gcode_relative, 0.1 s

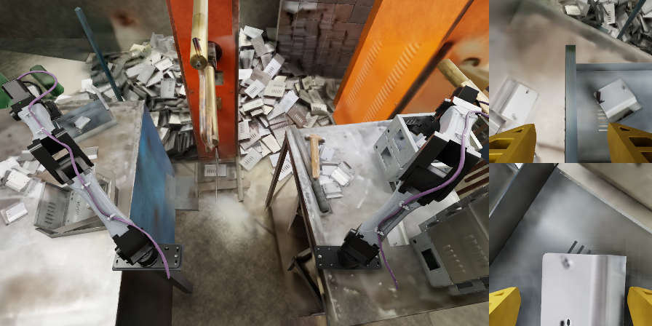R 356 -613 153, 27 -34 -90, -78 -63 1, 71. L 489 754 106, 55 41 -73, 60 -80 1, 45. Camera -199 22 899, 52 -1 -85, 0 -100 1

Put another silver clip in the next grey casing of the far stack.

T1 G91 G1 X-0.8 Y-0.5 Z9.7 A-0.1 B0.0 C0.1 S72.0
T2 G91 G1 X0.0 Y0.0 Z0.0 A0.0 B0.0 C0.0 S46.3
